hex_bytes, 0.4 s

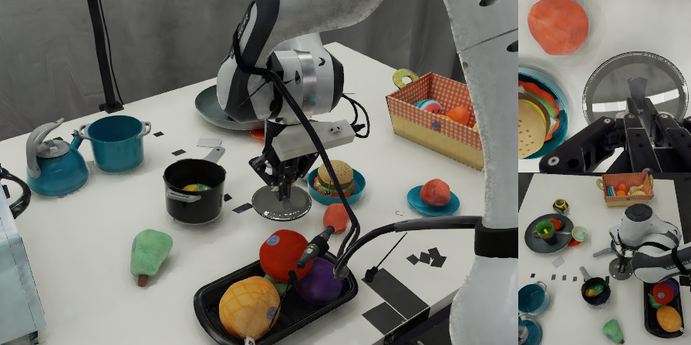R 41 645 874, -2 100 2, -91 -1 -42, 12. Camera 698, 0 57 82, 100 0 0

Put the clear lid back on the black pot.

8017F88097FF80480BFFF
